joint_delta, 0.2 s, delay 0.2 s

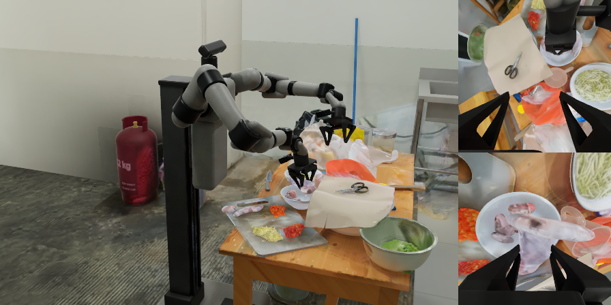R joints -54 26 -83 -114 -41 24 -69, 394 78 91, 16 11 -98, 49 85 18, 47. L joints -17 73 -6 -121 10 -13 -77, 486 188 242, 8 -55 -83, -82 43 -37, 87. Torso joints 600. Base. Camera 738 -1677 865, -33 88 -34, 94 35 0

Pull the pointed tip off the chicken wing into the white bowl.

R491605560428579404526494 L535530524450514403544485 B500500501
